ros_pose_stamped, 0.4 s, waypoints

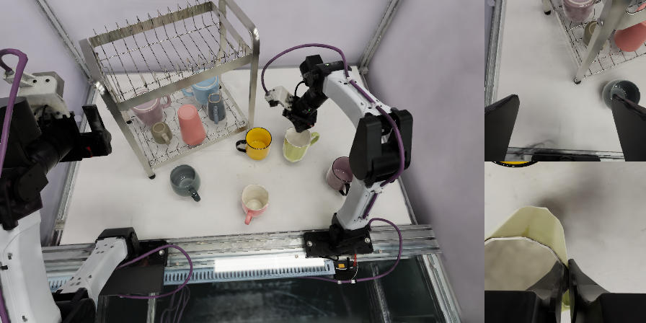R 350 -219 124, 8 34 -94, 96 -28 -2, 6. L 188 314 367, 85 4 -52, 4 -100 0, 90. Camera -155 -4 857, 47 -3 -88, -6 -100 0
right_pose: {position: {x: 0.3500, y: -0.2189, z: 0.1238}, orientation: {x: -0.788, y: -0.590, z: -0.136, w: 0.116}}
right_gripper: {position: 0.0058}
left_pose: {position: {x: 0.1883, y: 0.3138, z: 0.3670}, orientation: {x: -0.872, y: -0.017, z: -0.489, w: 0.012}}
left_gripper: {position: 0.0900}

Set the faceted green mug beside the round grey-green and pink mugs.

right_pose: {position: {x: 0.3528, y: -0.2176, z: 0.1470}, orientation: {x: -0.788, y: -0.586, z: -0.148, w: 0.116}}
right_gripper: {position: 0.0000}
left_pose: {position: {x: 0.1883, y: 0.3136, z: 0.3670}, orientation: {x: -0.872, y: -0.016, z: -0.489, w: 0.012}}
left_gripper: {position: 0.0908}
